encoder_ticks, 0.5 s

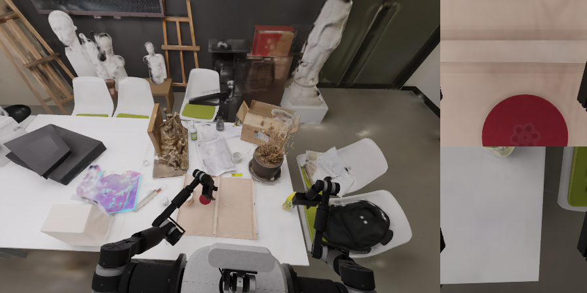R joints -69 75 100 -108 13 130 -7, 483 -434 217, 2 -1 -100, 1 -100 1, 80. L joints -118 -100 123 -67 -25 83 56, 587 120 77, 1 -37 -93, -100 -1 -1, 80. Camera -55 58 1410, 63 3 -78, 8 -100 3
1264,2896,3188,819,2201,3528,1970,80,705,906,3442,1291,1769,2991,2682,80

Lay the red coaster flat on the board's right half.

1264,2896,3188,819,2201,3528,1970,80,715,928,3473,1340,1738,2928,2692,80
